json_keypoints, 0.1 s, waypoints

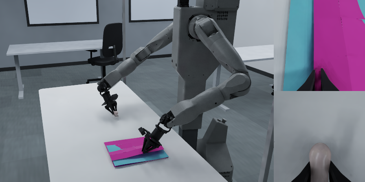R 577 79 44, -38 56 -74, 83 56 0, 26. L 433 587 35, 62 13 -78, 20 -98 0, 9. Base. Camera 624 1897 869, -11 -93 -34, -99 11 0
{"right": {"points": [622.4, 11.6, 131.9, 557.9, 66.0, 43.5, 595.8, 91.7, 43.6]}, "left": {"points": [358.6, 571.6, 127.7, 435.7, 572.9, 34.6, 429.8, 600.9, 34.6]}, "base": [0.0, 0.0, 0.000]}

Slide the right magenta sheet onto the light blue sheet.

{"right": {"points": [621.0, 19.6, 134.5, 559.5, 76.0, 46.2, 591.4, 97.7, 46.2]}, "left": {"points": [353.6, 575.9, 126.5, 429.8, 581.4, 33.4, 425.7, 601.0, 33.4]}}
